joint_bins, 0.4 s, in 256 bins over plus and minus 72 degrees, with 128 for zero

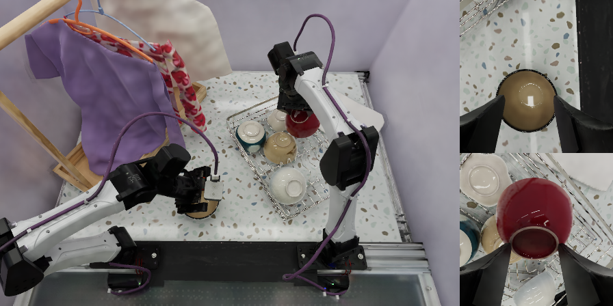R joints 21 117 118 -77 29 32, 406 -220 197, 37 -38 -85, -30 -91 28, 59. L joints -51 58 48 -39 22 37, 132 67 168, 8 -71 -70, -98 5 -17, 60. Camera -164 0 952, 48 0 -87, 0 -100 0

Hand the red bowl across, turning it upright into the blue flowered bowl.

121 110 109 138 97 124 57 132 124 122 145 136 117 178
